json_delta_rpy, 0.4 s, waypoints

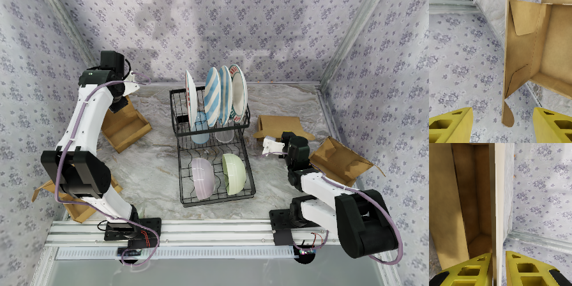R 310 -306 104, 92 -12 -38, 38 -4 93, 8. L 410 357 264, 47 46 -75, -55 -51 -66, 45. Camera -141 9 852, 50 -3 -86, -6 -100 -1

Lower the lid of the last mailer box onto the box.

{"right": {"position": {"x": -4.5, "y": -2.8, "z": -2.9}, "rotation": {"roll": 0.1, "pitch": 1.0, "yaw": -1.6}, "grip": 0.23}, "left": {"position": {"x": -0.1, "y": 0.1, "z": 0.0}, "rotation": {"roll": 0.0, "pitch": 0.1, "yaw": 0.0}}}
